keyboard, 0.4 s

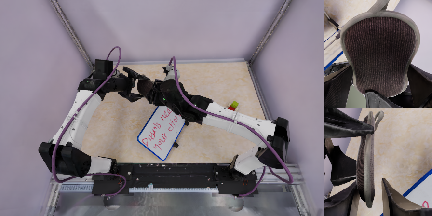R -68 571 394, -53 38 76, 79 53 29, 28. L -106 576 436, 65 60 46, 30 -76 57, 81. Camera 861, -4 87 49, 100 4 0

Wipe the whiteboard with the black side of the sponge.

R> a1 x28 L> x41
